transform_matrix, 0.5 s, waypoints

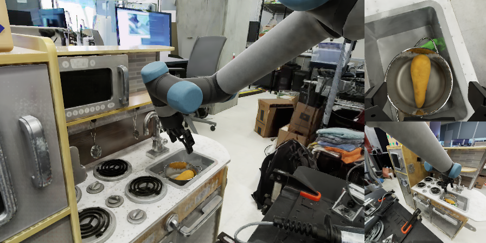R 777 -162 178, -5 -42 -91, -98 20 -4, 85. Camera 311 402 541, 60 -72 -35, -75 -66 5
matrix: -0.197 -0.979 -0.051 0.777 -0.887 0.200 -0.416 -0.162 0.418 -0.036 -0.908 0.178; gripper: 0.085

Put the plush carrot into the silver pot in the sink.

matrix: -0.198 -0.979 -0.048 0.778 -0.887 0.200 -0.416 -0.161 0.417 -0.039 -0.908 0.183
